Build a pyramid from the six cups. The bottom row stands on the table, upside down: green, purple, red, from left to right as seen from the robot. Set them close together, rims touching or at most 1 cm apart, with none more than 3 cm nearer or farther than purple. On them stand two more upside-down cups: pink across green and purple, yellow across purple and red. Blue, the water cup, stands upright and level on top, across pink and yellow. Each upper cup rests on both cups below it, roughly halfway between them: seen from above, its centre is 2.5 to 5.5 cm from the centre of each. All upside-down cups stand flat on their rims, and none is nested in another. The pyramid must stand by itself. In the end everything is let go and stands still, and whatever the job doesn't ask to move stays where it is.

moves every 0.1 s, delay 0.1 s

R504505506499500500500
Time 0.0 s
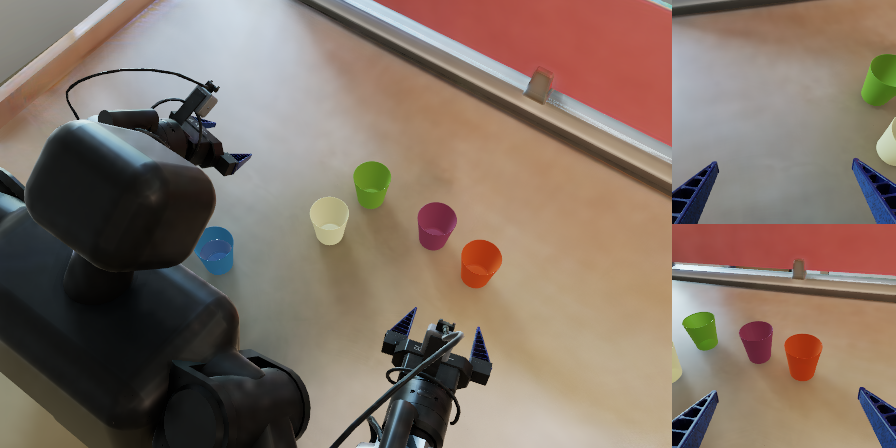C559 R546771366531526591595501467104e498723245 L451775460557560556570500429103e379769381

R508510513497500501500
R511516520496500502500
R513519525495501502500
R515521526495501502500
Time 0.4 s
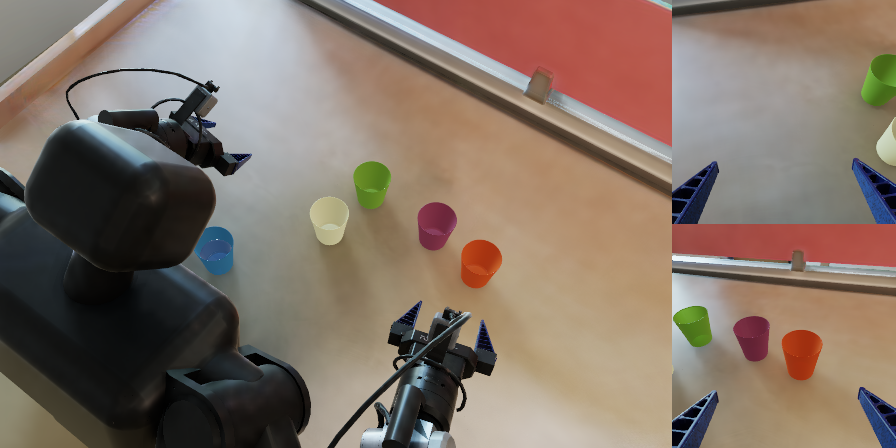C559 R549776371531531590594500467104e504728250 L451775460557560556570500429103e379769381

R515520527495500502500
R515521526494500502500
R514520526495501502500
R514520526495501502500
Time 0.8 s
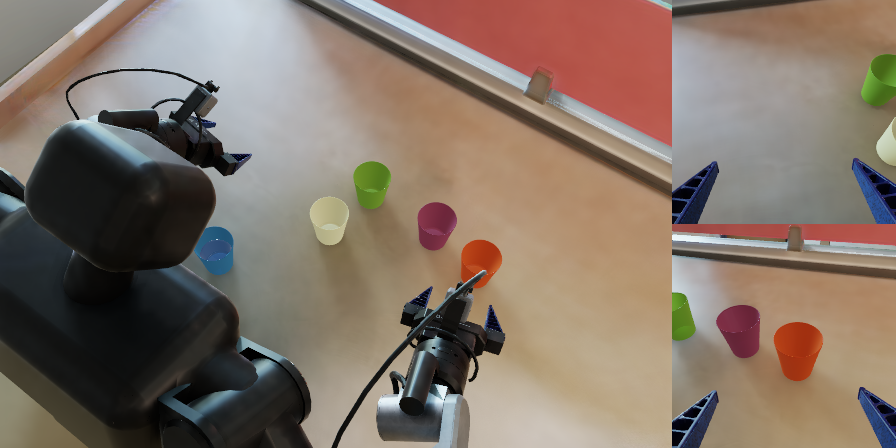C559 R556784382531539587594500466104e514735261 L451775460557560556570500429103e379769381

R514521526495501503500
R514519524494500503500
R513518522494500502500
R512514518494500501500
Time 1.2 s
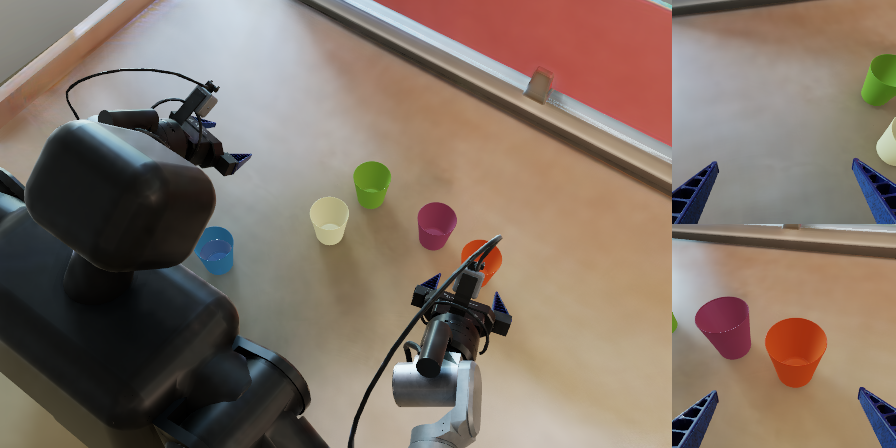C559 R560791391530546584594502465104e521738271 L451775460557560556570500429103e379769381

R508513516495501502500
R507510512495501502500
R505509511494500502500
R506507508494500502500
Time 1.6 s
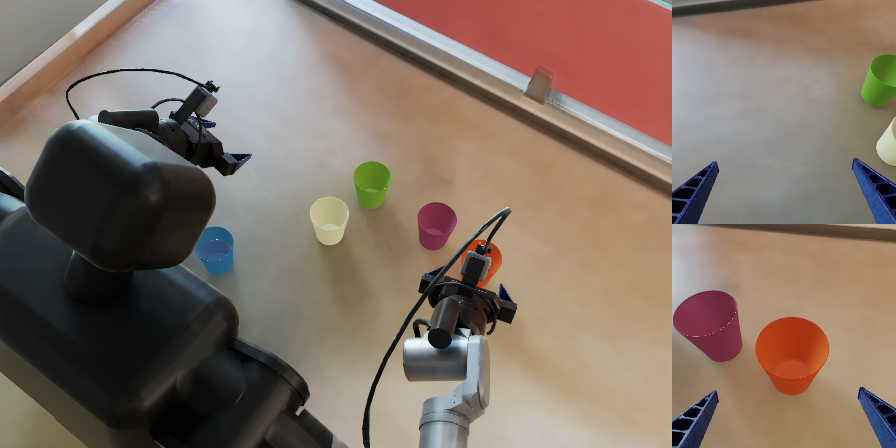C559 R564797398530554579593501464104e526739281 L451775460557560556570500429103e379769381

R505506507494501502500
R504506505494501501500
R502504506495500502500
R502504505495500502500
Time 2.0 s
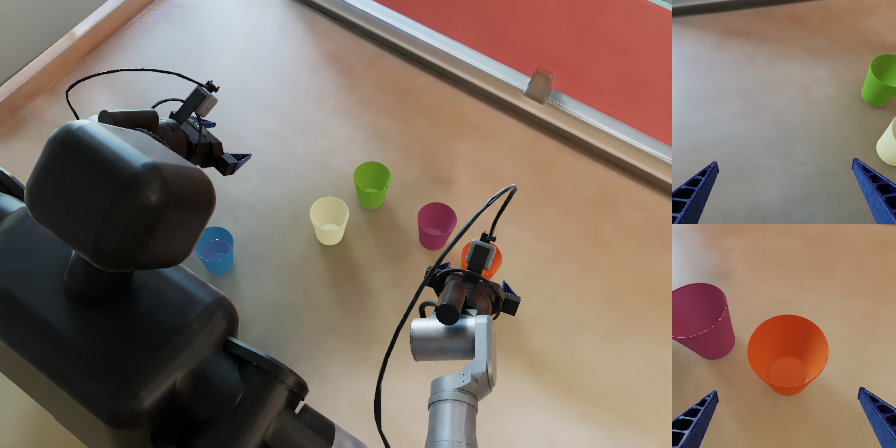C559 R566799400529560574593500463104e530738287 L451775460557560556570500429103e379769381

R504504504494500502500
R503504504495500501500
R504503505
R501504503499500500500
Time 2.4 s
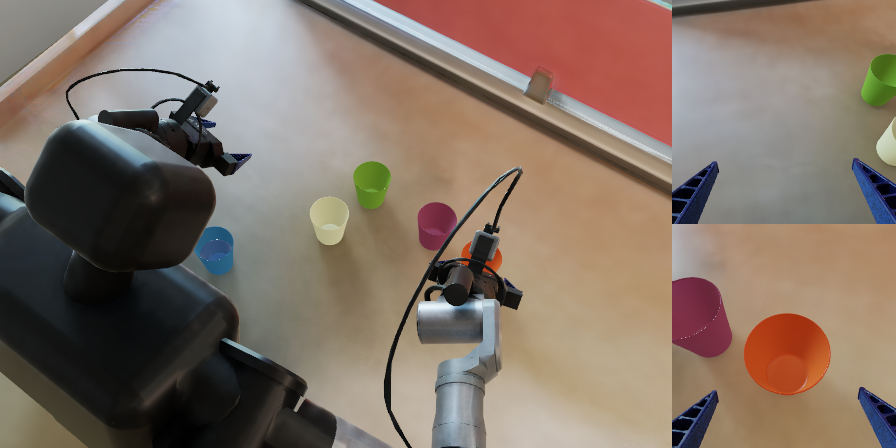C559 R567800402528566570593500463104e532736292 L451775460557560556570500429103e379769381

R500502501
hold
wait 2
R502506505
R504512510499500501500
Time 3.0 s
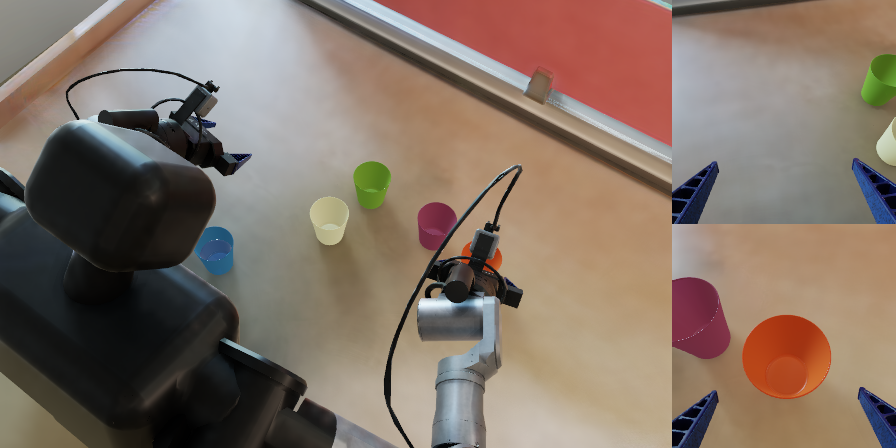C559 R568801403528567569593500463104e532737294 L451775460557560556570500429103e379769381

R505514513
R505513513
R504511511
R504510509
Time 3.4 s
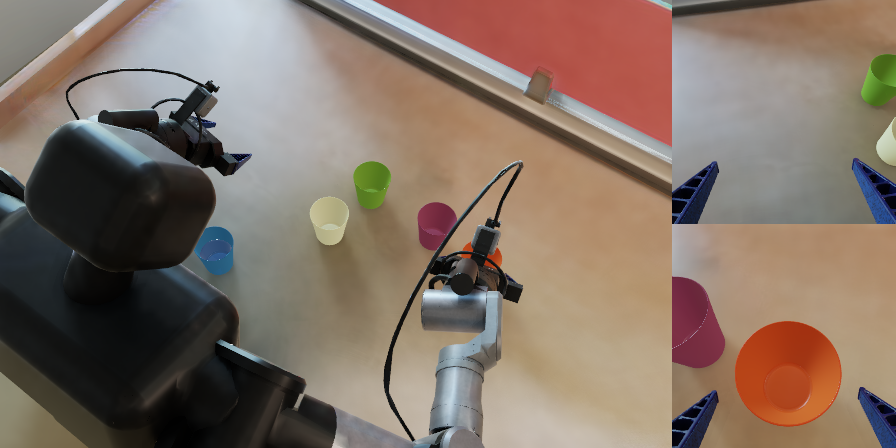C559 R569807408527567569593500463104e532739300 L451775460557560556570500429103e379769381

R504508507
R503507506
R502505505
R502504505
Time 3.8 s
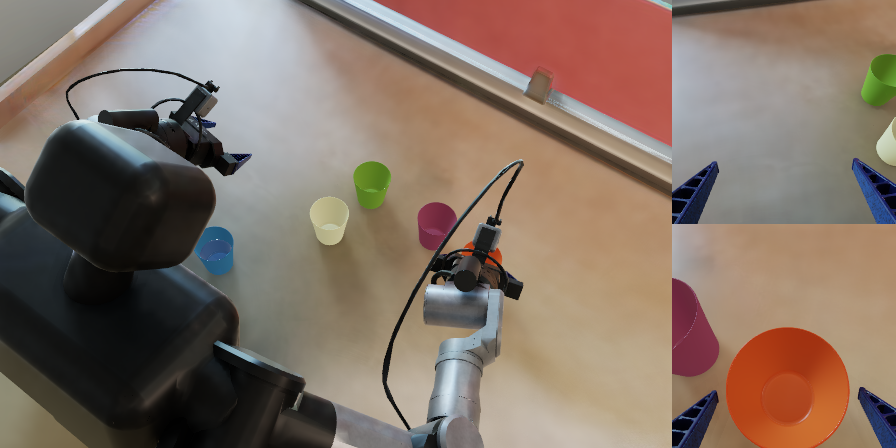C559 R571810410527568569593500463104e531740304 L451775460557560556570500429103e379769381

R502504505
R502504505
R501505504
R501505504
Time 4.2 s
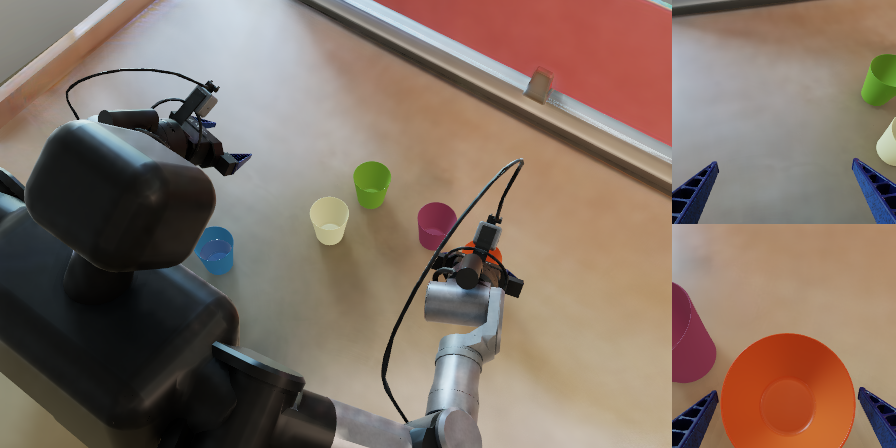C559 R571811412527568569593500463104e531741306 L451775460557560556570500429103e379769381

R501503503
hold
hold
hold
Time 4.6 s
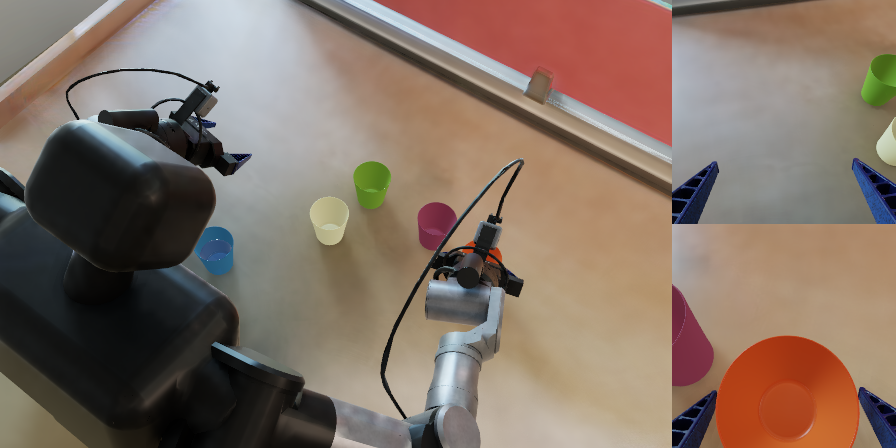C559 R572812413527568569593500463104e530741308 L451775460557560556570500429103e379769381

hold
R500500501500501500467
R500500500500501500467
R500499500500500500480 Le489498507
Le489498507
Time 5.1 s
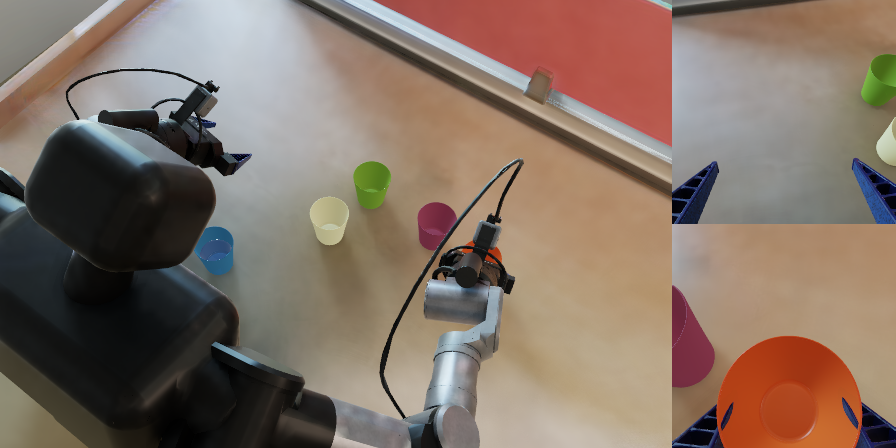C559 R572813413527568569593501463075e530742308 L451775460557560556570500429103e379769381

R501490500 L507500495497501498500
R500481500 L515499491493501496500
R501470501501502504507 L518498490492501495500e495495519
R500465501502503508500 L518498490491501494500e490494521
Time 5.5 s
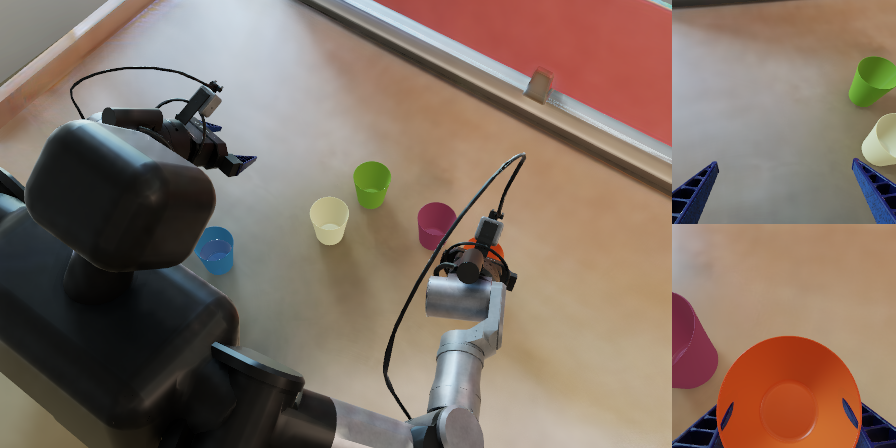C559 R572809413527568568593500463075e531740307 L454775458559561553570495428103e379768383

R501460502503504508500 L517500490491502495500
R500475501502502505500 L511500494495501497500
R495476501502502506500 L510500495495500497500e491495514
R491471500502504510500 L513499492492500495500e490494517
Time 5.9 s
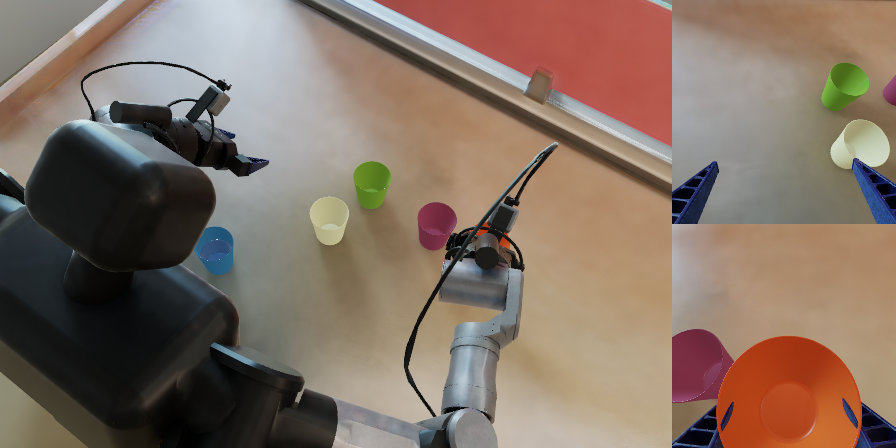C559 R571796413522569569590512458075e535734305 L461774454565562544567481428103e379767388

R491462502504505511500 L516499491492501495500
R494475502503503507500 L511500494495501497500
R486480501503503509500 L515500492492501496500
R475480501504505514500 L521499488488501493500e500495513
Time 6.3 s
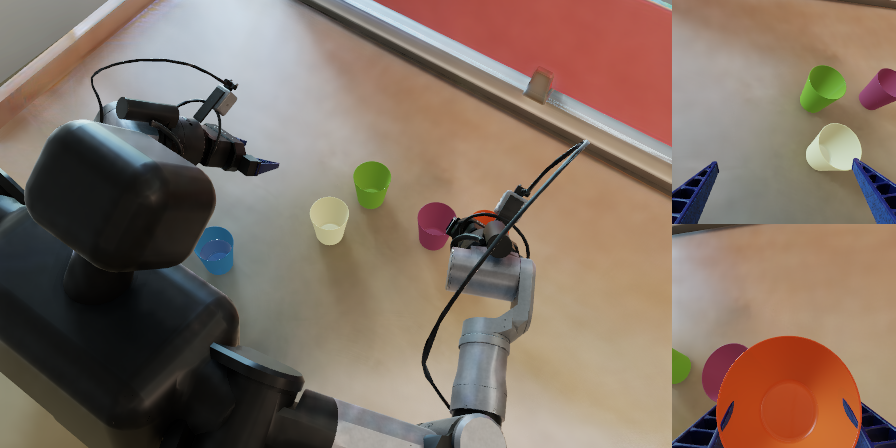C559 R568785413518569571586524455075e537731303 L466774451569562538565471430103e378766392

R483483502503504510500 L515499492491500495500e494494514
R480489501503504511500 L514501491492501496500
R472489501504507515500 L522499486488502493500
R465489501505507518500 L526499485486502492500
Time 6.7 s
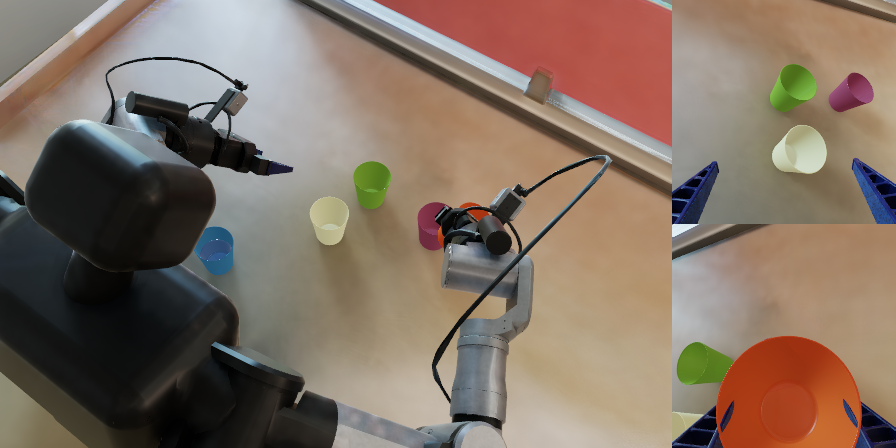C559 R558779414510568573575543450075e537731301 L475773446576560527560454434103e380765395

R463492502505506518500 L525499487486501492500e503497509
R466494501504507518500 L525499486486501492500e499496510
R466494501504507518500 L524501485486501493500
R471494501505507518500 L525500485485501492500
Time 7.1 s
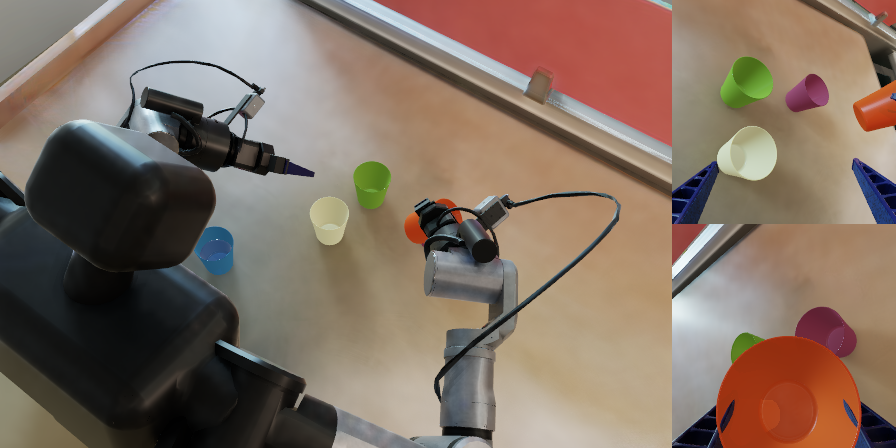C559 R546776414501565576558562447075e535734298 L484772440583554515552437442103e383765396

R475495501505506518500 L526500485485502492500e504498506
R481496501505507518500 L524500487486501492500e500496509
R484497501505507518500 L523502486486501493500
R487497501505507518500 L524502485485502493500
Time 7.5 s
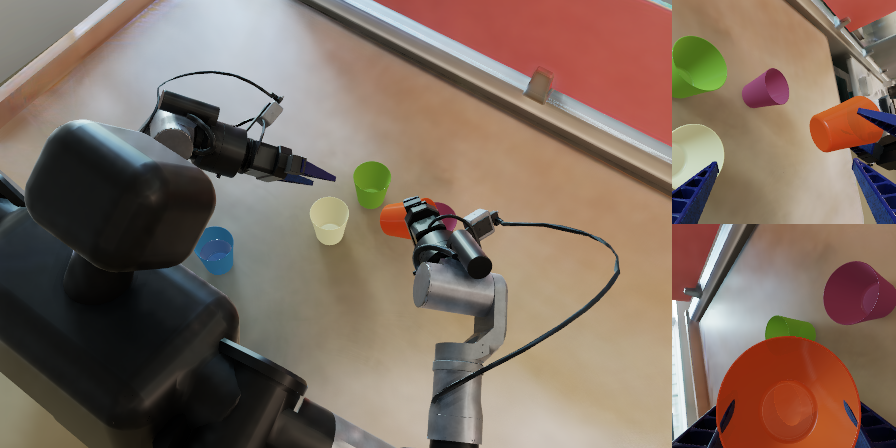C559 R535774415492558581531579447075e531739295 L497771433590543501540419457103e387764397

R489497501505508518500 L525501485485502493500
R492498500505508518500 L525501486486501493500e503496508
R492499500505507518500 L524501487486501492500e500496510
R495499500505508518500 L519505489486502493500
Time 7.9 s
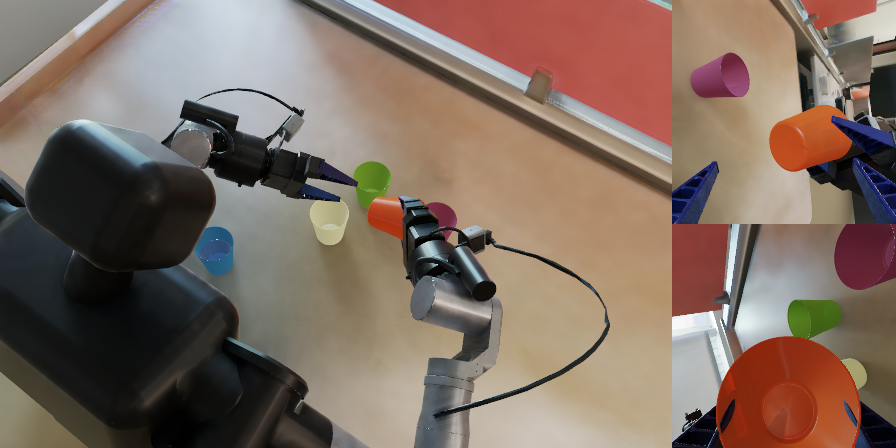C559 R530772415487549586504587451075e526745292 L508770426595530491527407473103e392764396

R495499500504508518500 L518505490485502494500
R496499500504507517500 L515503493485501494500
R496499500504507516500 L512502496485501493500e503496508
R497500499502505511500 L509504498485501493500e500495510
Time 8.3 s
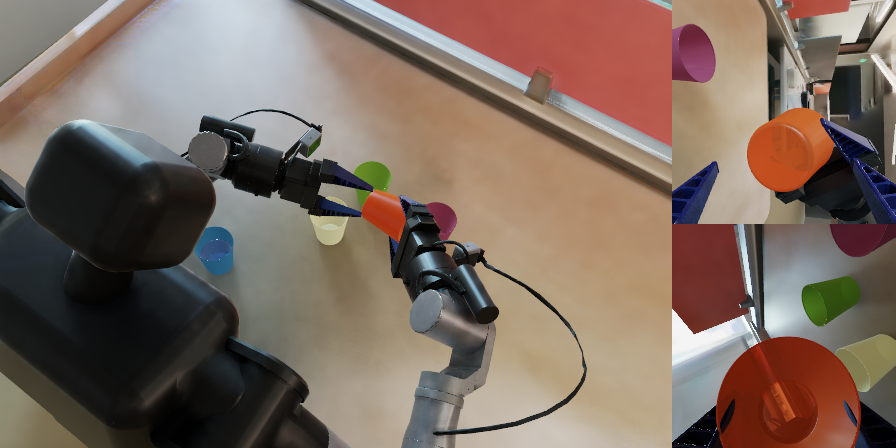C559 R527772416485539591477588458075e521749290 L516769421597515482514401492103e396764396

R497500500501502505500 L506508498486501495500
R498498501 L505506498490501497500
L504504500494500499500
L504503501e496495512
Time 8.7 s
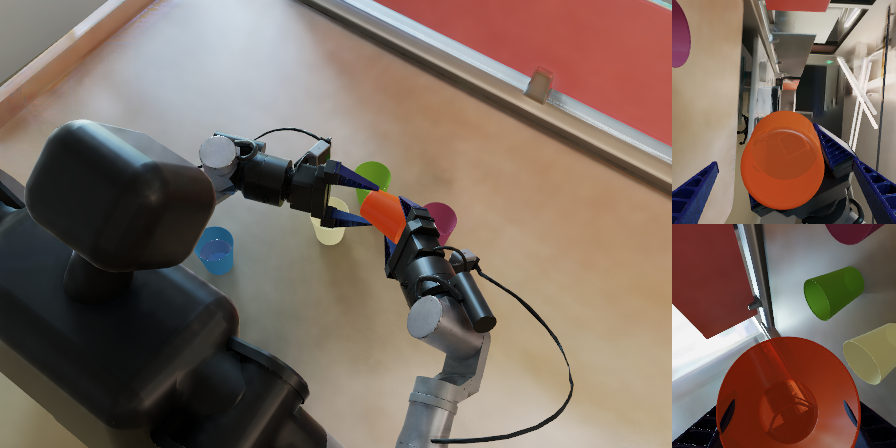C559 R526772416485537592470586460075e518751289 L519770419598504479506400507103e398763397

L503503500e493495515
L500506500
L501504500
L502504502
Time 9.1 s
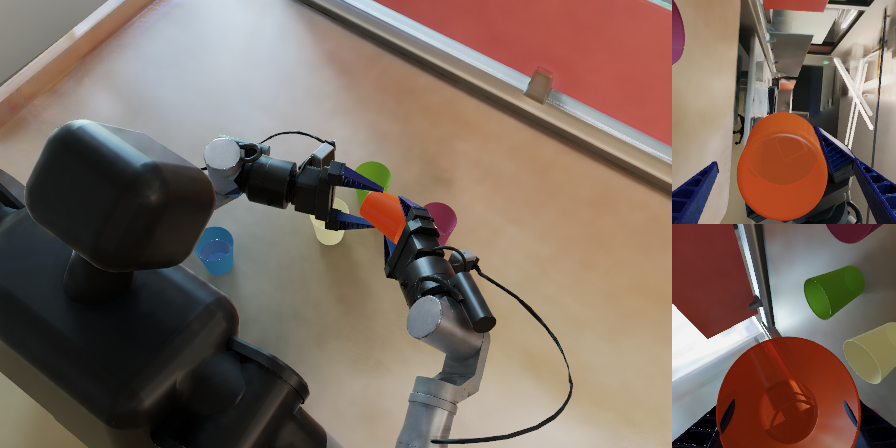C559 R526772416485537592469586460075e518751289 L521770418598503479505400508103e398762399

L501504501e496495511
L500504501e494495513
L499505502
L499504501
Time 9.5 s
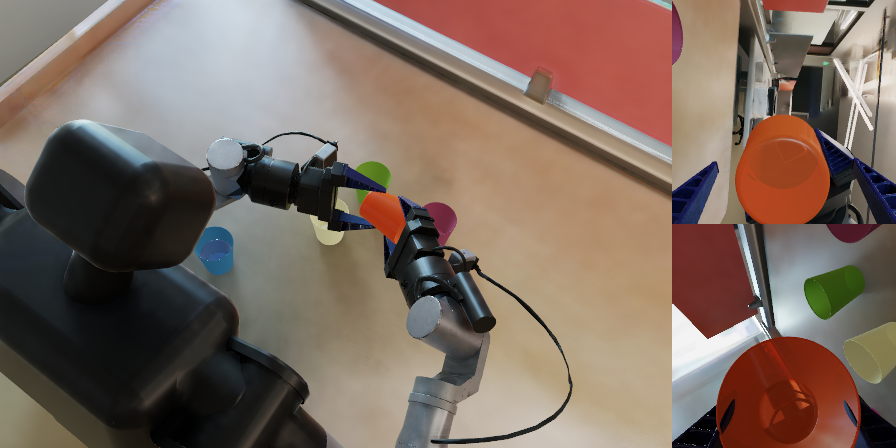C559 R526772416485537592469586460075e518751289 L522770417598503479505400508103e397761402

L498504504
L498504503
L498504503
L498504503
L498502503
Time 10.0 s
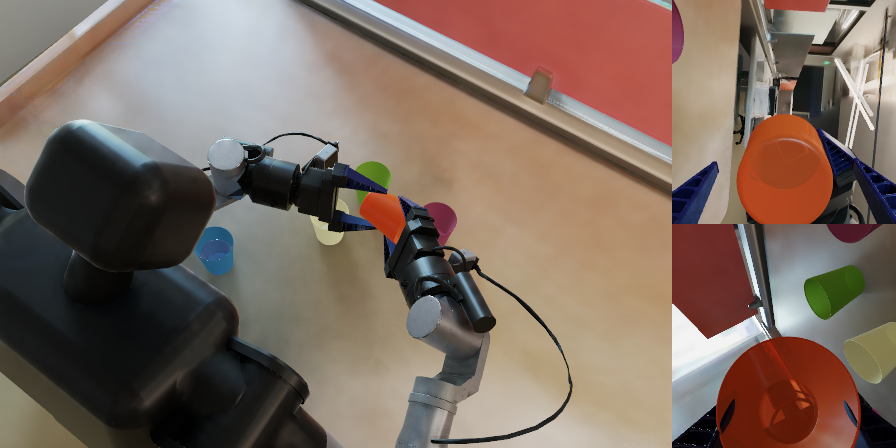C559 R526772416485537592469586460075e518751289 L522770417598503479505400508103e397761402

L499501502
hold
hold
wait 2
L500499500500500500460
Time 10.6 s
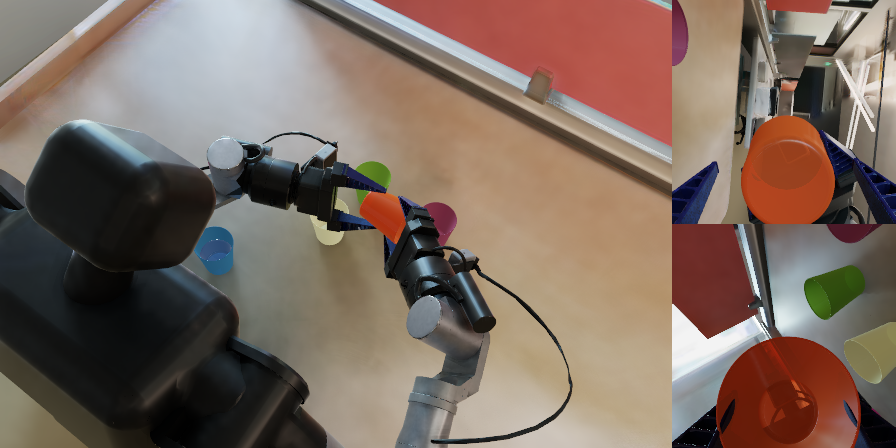C559 R526772416485537592469586460075e518751289 L522771418598504479506401509103e397761402

L500498500500500500460
L500499500500500500467
L500500500501500500486
L500500500500500500494
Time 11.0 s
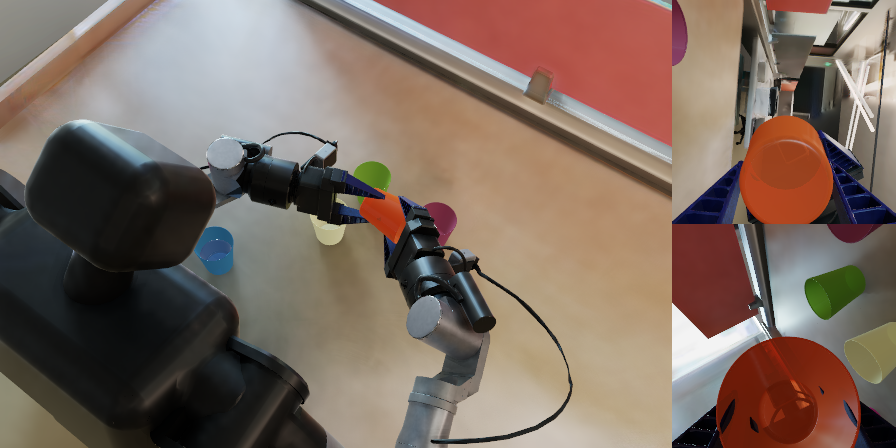C559 R526772416485537592469586460075e518751289 L522770418598504479506401509063e397761402

L500500500500500500494
L500500500500500500494
L500500500500500500504
R502500498500500500530
R504500496500500500530
R511499488500500500519
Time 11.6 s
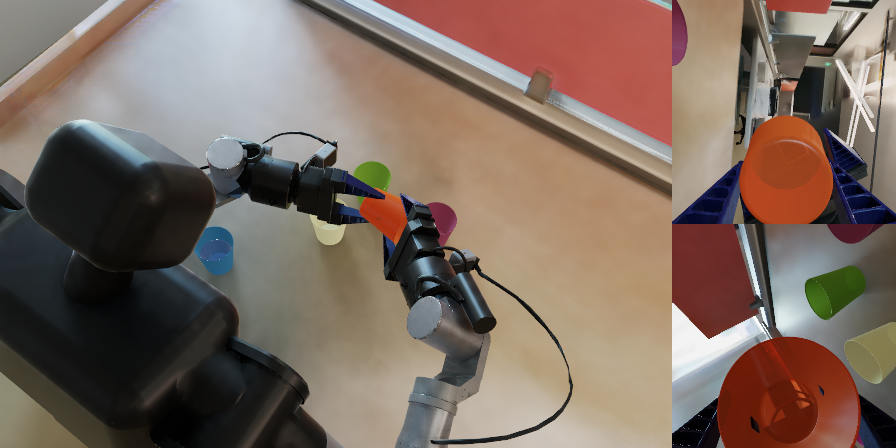C559 R526771416485537592469587460085e518751289 L522770418598504479506401509063e397761402

R517499482
R520501482499497495500 L499501499e496496508
R518502485498494490500 L499501499501501500500e495496509
R519505493497492486500 L496507495507504503500
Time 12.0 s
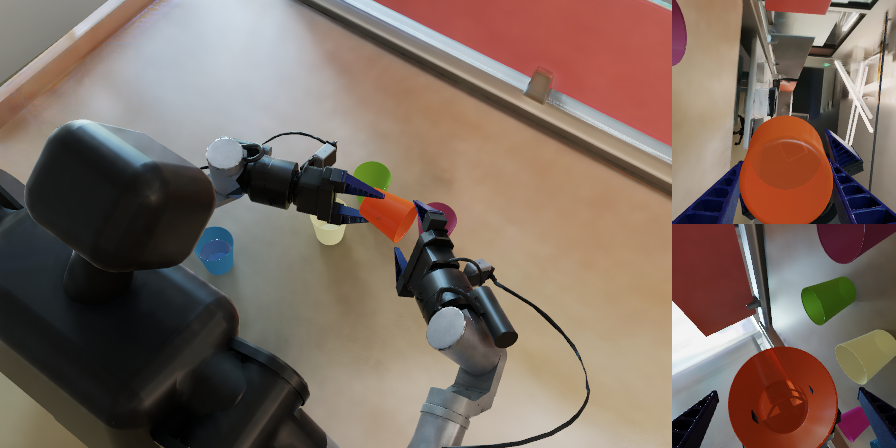C559 R533771409483538591475588459103e520749287 L522770418598504479506401509063e396760404

R518508499496490484500 L494511492511507504500
R516511505496490484500 L492513491514509505500
R513514508497490484500 L492513491516510506500
R511516510496490484500 L491513491517510506500
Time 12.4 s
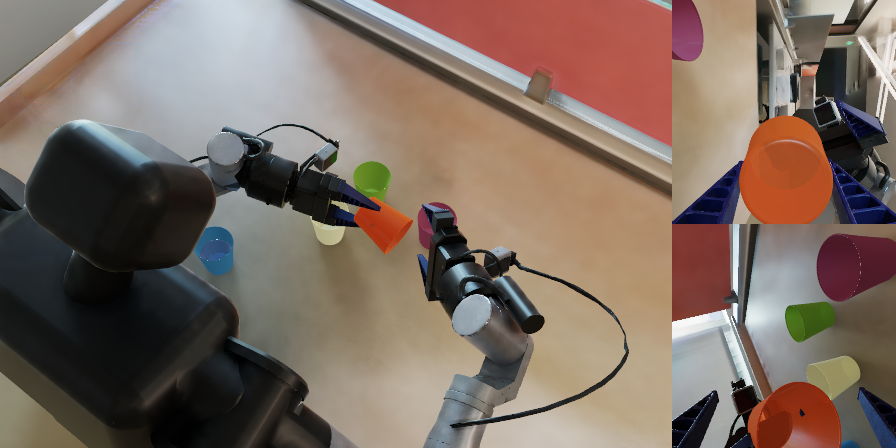C559 R539775409481546587502588453103e525745291 L519775415595514471512401491063e395757409

R510516511496490484500 L492512490517510506500
R509514513496489483500 L492512490517510506500
R508515513496489483500 L492511490517510506500
R508514513496490484500 L491512490516510506500
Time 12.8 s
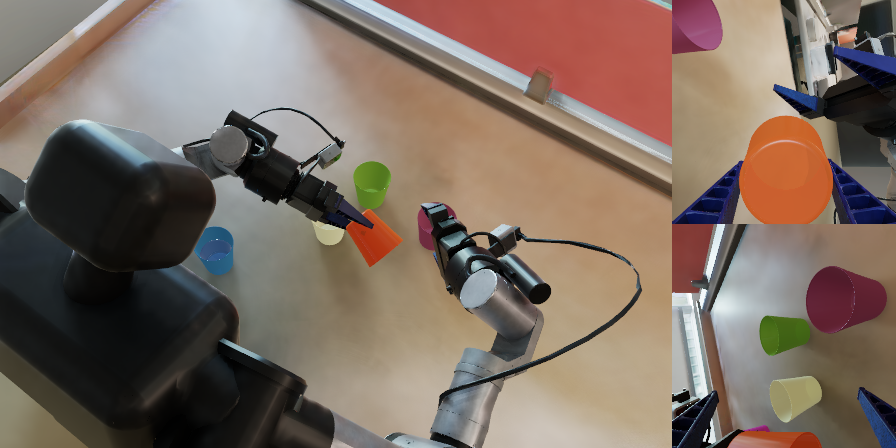C559 R544781414481555581530582451103e529742300 L516780412588531464518408465063e394753415

R507516513496490484500 L491512490516510506500
R506516513497489484500 L491513490517510506500
R506516513496489484500 L492512490517511506500
R506517512496490484500 L492512490516511506500
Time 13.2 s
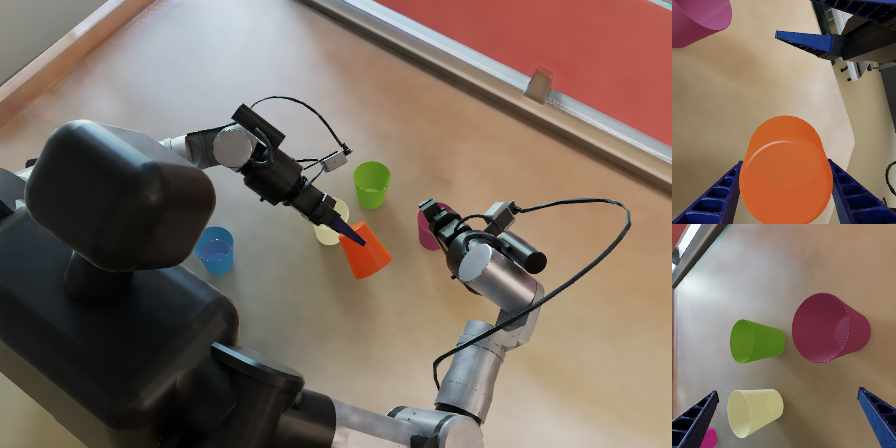C559 R547787419483563576556569454103e532740309 L512786408579547462519421441063e394748420

R505516512496490484500 L492512491516510506500
R504516510496490483500 L491513491517510506500
R504513509497489483500 L491512490517510506500
R502512507497489484500 L491512490516510506500
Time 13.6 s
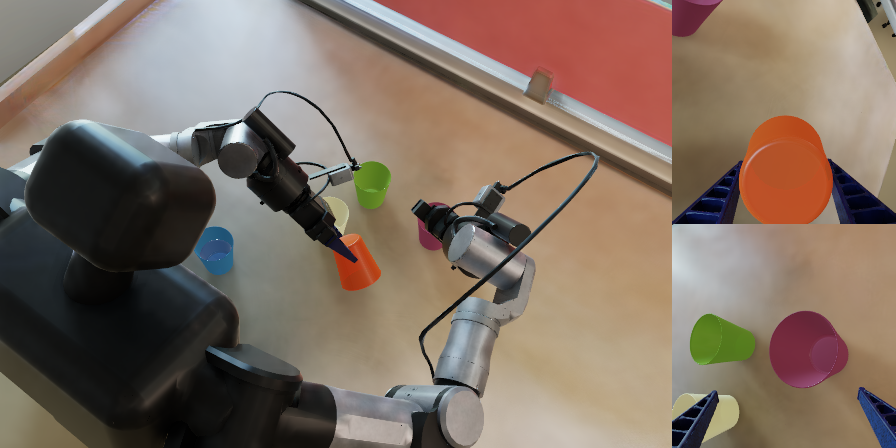C559 R549793423489570570574553459103e532738316 L509791405570561464516437424063e396744423

R502511505496490484500 L491512490516510506500
R500509504496489483500 L492511493517510506500
R499507504497489483500 L493509493517510506500
R499505504497489484500 L495507493516510506500
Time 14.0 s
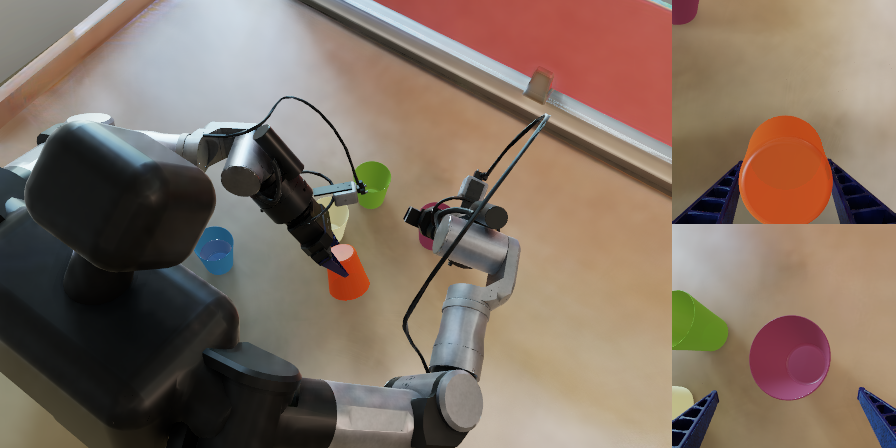C559 R551798425497576565592528471103e532737320 L505797402559577473508461408063e401740425

R499505503497489484500 L496506493516511506500e518495498
R499505503497490485500 L496505495517510506500e520495496
R498506503497491486500 L497504495516510506500
R498503502499494492500 L498502496509506504500
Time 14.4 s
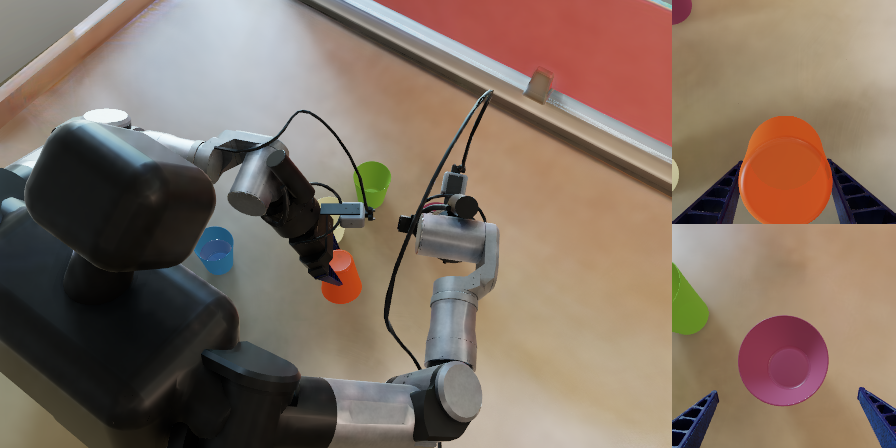C559 R551800426504579562598508482103e532737322 L503799401549585484499482402063e407737425

R497502502500497497500 L498502498508505503500
R500503501 L497504499511506504500
R500503501 L499502496508505503500
L498503497503502502500
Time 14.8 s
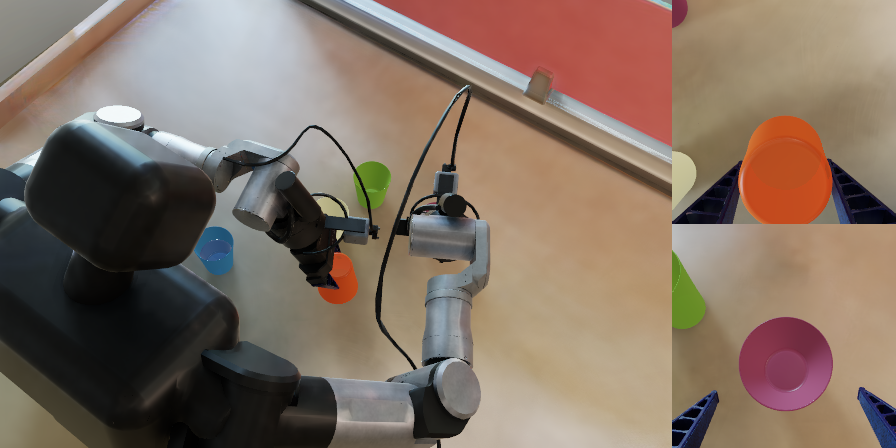C559 R550802427507579561599501488103e531737322 L502800400543590494489498401063e412735424

L497504498
L498503498
L499501498
L499501499
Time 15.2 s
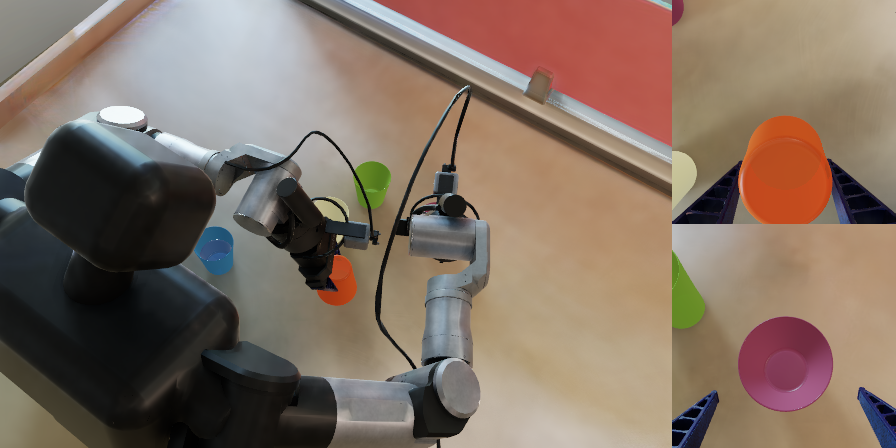C559 R551802427507579561599501488103e531737323 L502801399542591495488500401063e413735423

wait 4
R500505504 L499507499
R501511508 L499513499
R501513509 L500515499
R502513508 L500514500
R501511507 L500512500
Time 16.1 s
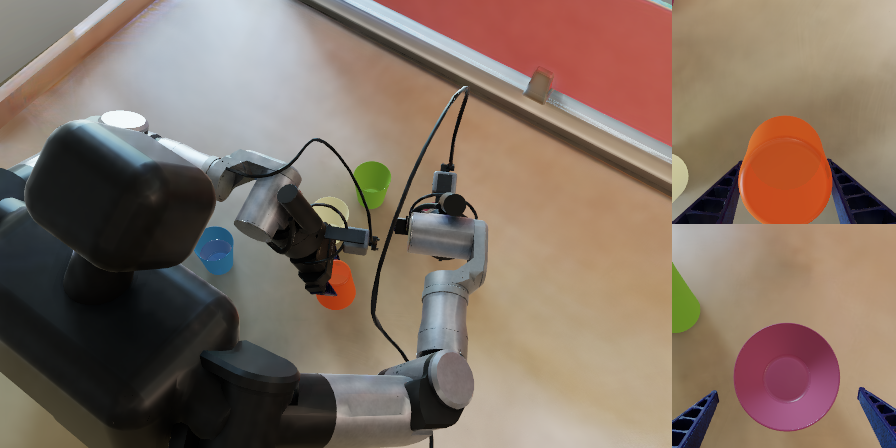C559 R551806430507579561599500488103e529738326 L502806399541591495488500401063e413736422

R501510506 L500510500
R501507505 L501508500
R500506504 L501507500
R500505503 L500507500
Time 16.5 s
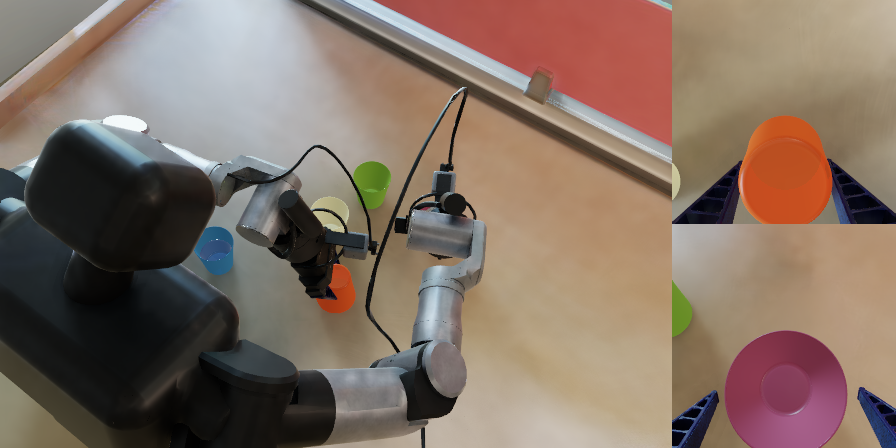C559 R551809432508579561599500488103e528739330 L502809399541591495488500401063e413738421

R499505503 L500506500
R500503502 L500504500
R499503502 L501504500
R500504503 L501505500
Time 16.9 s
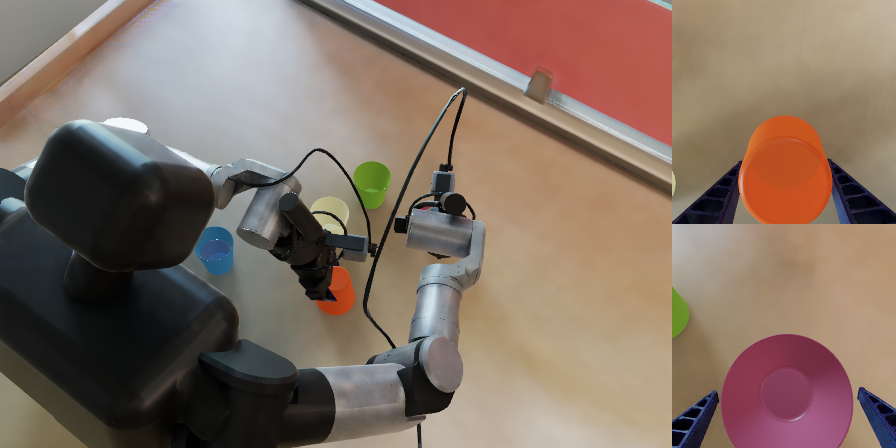C559 R551811433508579561599500488103e527739331 L502811399541591495488500401063e413739421

R499503503 L501504500
R500502502 L501502500
R500502502 L499502500
R499502501 L499502500
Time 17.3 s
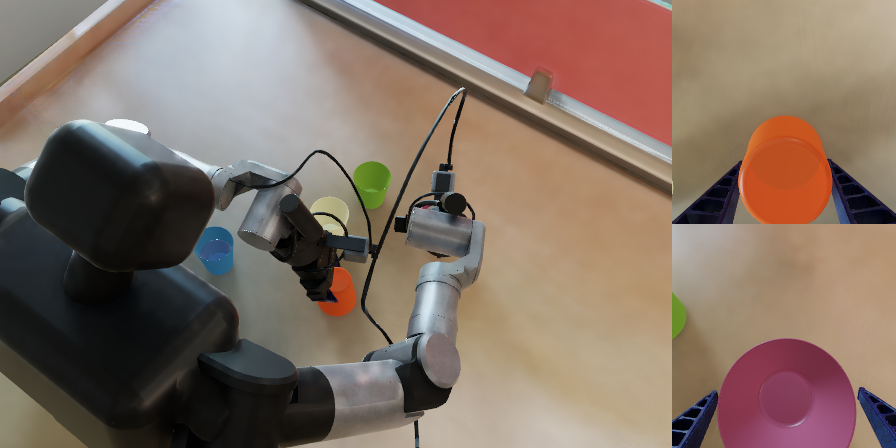C559 R551812434508579561599500488103e526739333 L502812399542591495488500401063e413739420

L499502500
L499502500
L499502500
L499502500
L499502500
L499502500
L499502500
R500500500499500500467 L499502500501501500527
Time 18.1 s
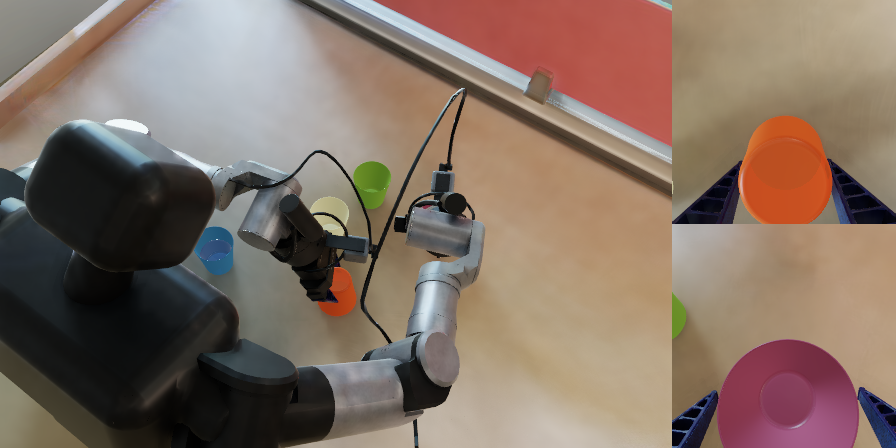C559 R551812435507579561599500488103e526739333 L502812399542591495488500401063e413739420

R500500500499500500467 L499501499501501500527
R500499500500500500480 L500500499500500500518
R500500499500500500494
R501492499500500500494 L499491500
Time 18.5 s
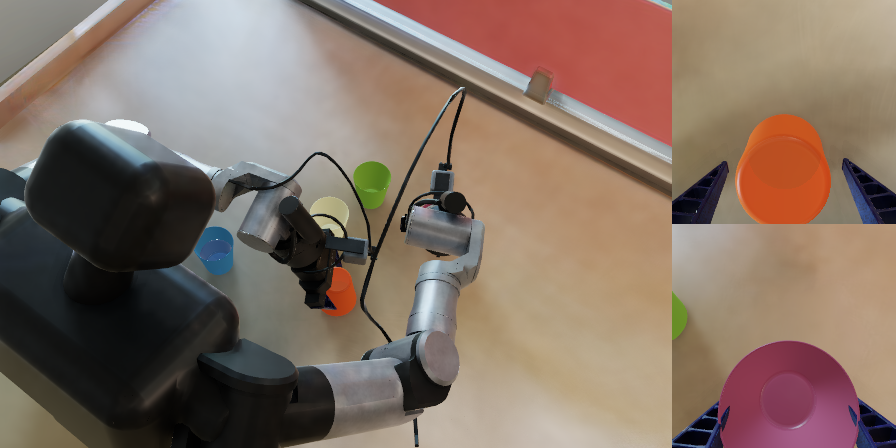C559 R551812435507579561599500488077e526739334 L502813399542591495488500401088e413739420

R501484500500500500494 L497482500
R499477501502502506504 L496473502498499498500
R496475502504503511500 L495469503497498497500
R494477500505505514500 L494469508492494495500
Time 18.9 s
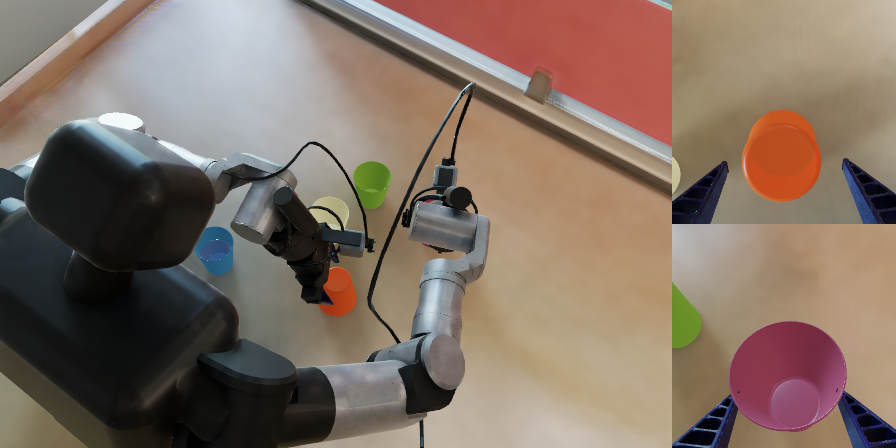C559 R550806434503578562599507486072e527738332 L500805399542590493489498401088e410737423

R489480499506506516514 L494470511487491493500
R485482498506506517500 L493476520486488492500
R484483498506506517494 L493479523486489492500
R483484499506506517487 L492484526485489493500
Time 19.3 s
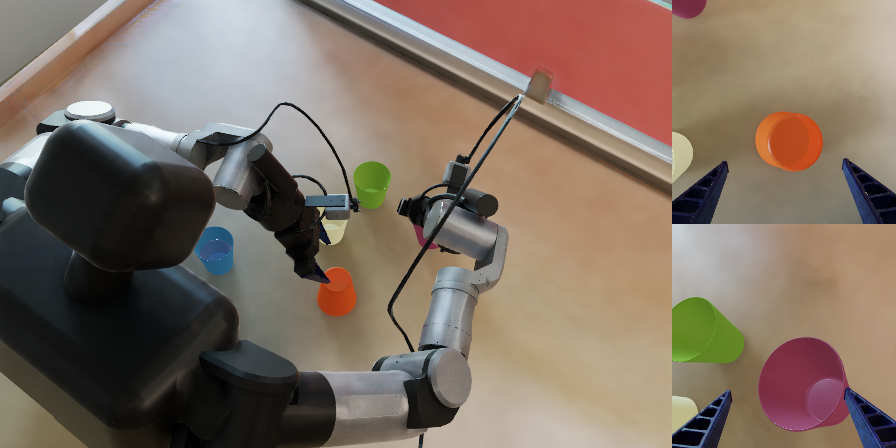C559 R545798434491572568593531480081e529738328 L497794404552584484501481402088e399736428

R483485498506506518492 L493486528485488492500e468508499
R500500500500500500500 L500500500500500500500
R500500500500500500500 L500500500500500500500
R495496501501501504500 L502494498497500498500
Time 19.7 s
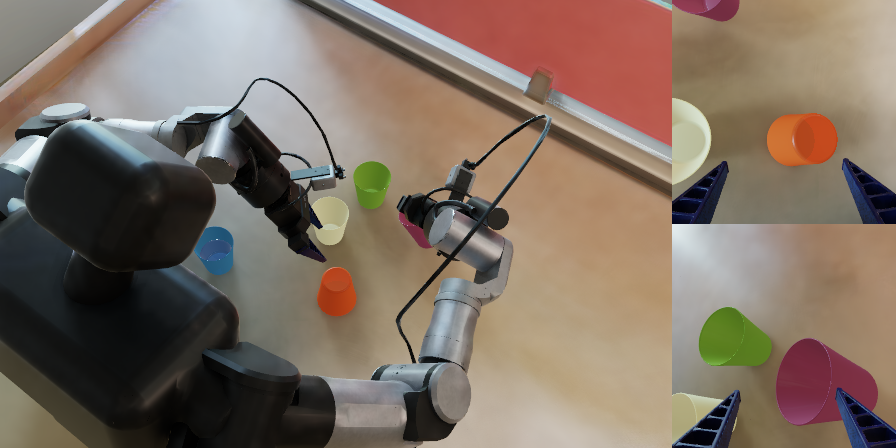C559 R541795434485568572587544477071e529740324 L496791410558579479508469405088e391738428

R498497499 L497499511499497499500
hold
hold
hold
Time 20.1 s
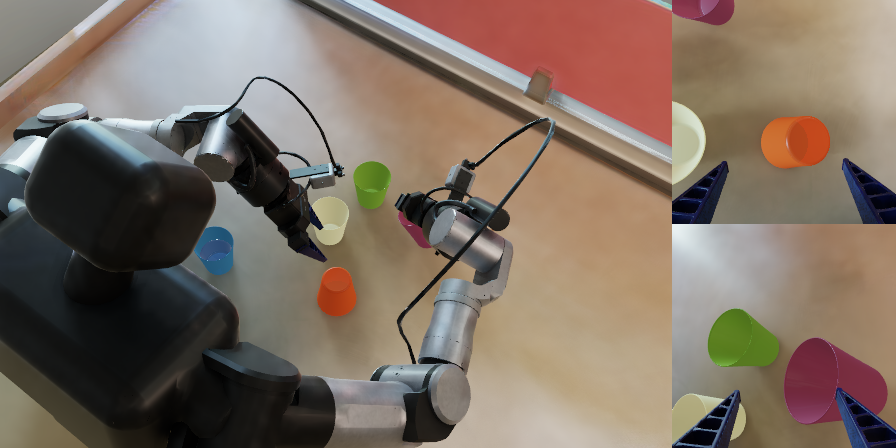C559 R540795434483567573585547476071e529740324 L495791411560577479509467406088e390738428

hold
R501492497500500499533
R502484493500500499533
R505489487500501495520
